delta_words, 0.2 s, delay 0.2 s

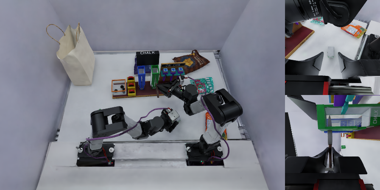R 92 781 505, -78 1 63, 0 100 -1, 12. L 180 870 334, 82 24 52, 54 -1 -84, 52. Camera 954, 0 87 49, 100 0 0

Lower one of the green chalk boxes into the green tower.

R right 0 close 12 L right 2 down 16 away 4 cw 2 tipleft 2 open 1
